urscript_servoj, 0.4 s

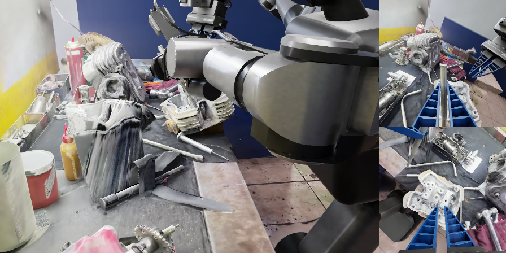R joints 58 -99 -101 -124 54 -84 85, 281 -278 199, 32 31 -90, 69 -72 0, 11. L joints -92 60 -70 -117 -88 -10 -119, 364 -147 212, 21 -95 -23, -87 -29 40, 12. Camera 401 735 432, -9 -91 -40, -100 10 0
servoj([1.0077, -1.7339, -1.7673, -2.1679, 0.9405, -1.4605, 1.4801]) # right
rq_move(226) # right
servoj([-1.6100, 1.0556, -1.2241, -2.0474, -1.5290, -0.1771, -2.0685]) # left
rq_move(224) # left

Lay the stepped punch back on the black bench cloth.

rq_move(230) # right
servoj([-1.6323, 1.1790, -1.1513, -2.1517, -1.5085, -0.3736, -2.1515]) # left
rq_move(255) # left
